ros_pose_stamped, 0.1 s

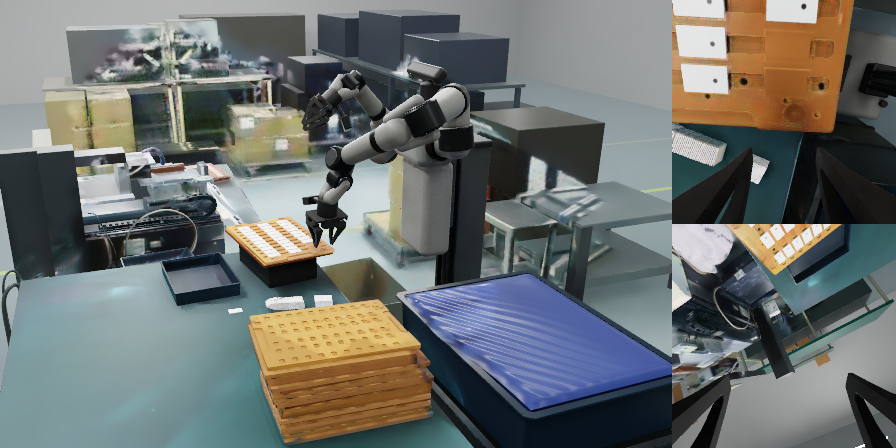R 278 -253 404, 76 3 -65, 31 86 40, 89. L 334 69 139, 5 -17 -99, -98 -17 -2, 48. Camera 923 1758 846, -33 -88 -34, -94 35 0
right_pose: {position: {x: 0.2781, y: -0.2534, z: 0.4037}, orientation: {x: 0.230, y: 0.878, z: 0.121, w: 0.401}}
right_gripper: {position: 0.0889}
left_pose: {position: {x: 0.3342, y: 0.0690, z: 0.1389}, orientation: {x: 0.762, y: -0.642, z: 0.071, w: 0.049}}
left_gripper: {position: 0.0475}

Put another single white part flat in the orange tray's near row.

left_pose: {position: {x: 0.3394, y: 0.1313, z: 0.1395}, orientation: {x: 0.778, y: -0.627, z: 0.044, w: 0.020}}
left_gripper: {position: 0.0486}
